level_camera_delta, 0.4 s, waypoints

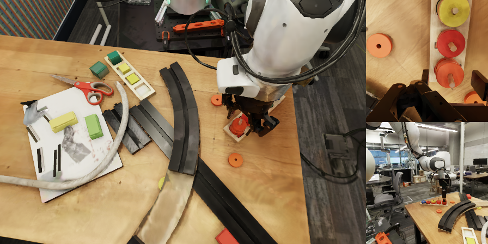R 149 487 245, 0 100 0, 67 0 -74, 56. Camera 535, 0 89 45, 100 0 0

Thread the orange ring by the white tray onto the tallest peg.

R495446511500500500501
